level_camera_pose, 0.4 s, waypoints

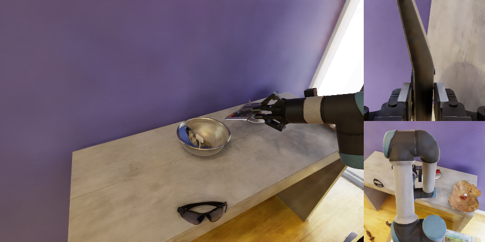R 266 330 536, -57 45 68, 29 89 -35, 16. Camera 477, -1 56 83, 100 1 0
R566582384443545568529589465016

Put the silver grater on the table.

R578588384443546568529589465000
